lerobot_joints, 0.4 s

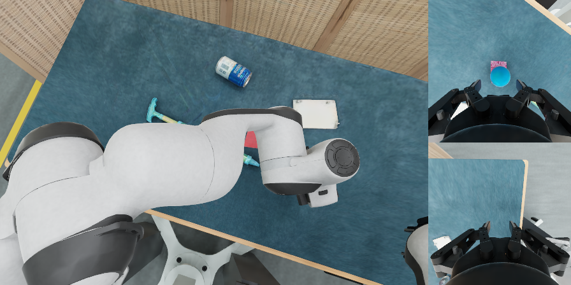R joints -20 -20 -23 -152 -10 133 12, 294 -521 202, -1 0 -100, -100 2 1, 48. L joints -21 34 -33 -108 27 136 38, 401 -245 90, 3 -1 -100, -47 88 -2, 85. Camera 244 -45 905, 23 6 -97, 27 -96 0
{"right_j1.pos": -20.2, "right_j2.pos": -19.5, "right_j3.pos": -23.0, "right_j4.pos": -152.1, "right_j5.pos": -10.5, "right_j6.pos": 133.3, "right_j7.pos": 11.6, "right_grip.pos": 56, "left_j1.pos": -20.6, "left_j2.pos": 34.4, "left_j3.pos": -32.8, "left_j4.pos": -108.1, "left_j5.pos": 27.3, "left_j6.pos": 136.0, "left_j7.pos": 38.5, "left_grip.pos": 100}

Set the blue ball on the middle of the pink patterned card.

{"right_j1.pos": -20.2, "right_j2.pos": -19.5, "right_j3.pos": -23.0, "right_j4.pos": -152.1, "right_j5.pos": -10.5, "right_j6.pos": 133.3, "right_j7.pos": 11.6, "right_grip.pos": 57, "left_j1.pos": -13.6, "left_j2.pos": 19.7, "left_j3.pos": -39.2, "left_j4.pos": -116.9, "left_j5.pos": 16.9, "left_j6.pos": 130.6, "left_j7.pos": 44.5, "left_grip.pos": 100}
